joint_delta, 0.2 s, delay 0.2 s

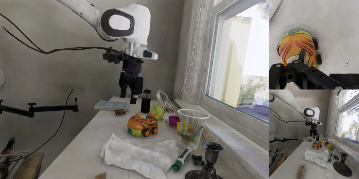R joints 2 -11 0 -129 3 116 -11, 476 29 105, -5 4 -100, -22 98 5, 88. Camera 317 -586 240, 28 95 -14, 96 -27 8

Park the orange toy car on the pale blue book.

R490561484560477515424501
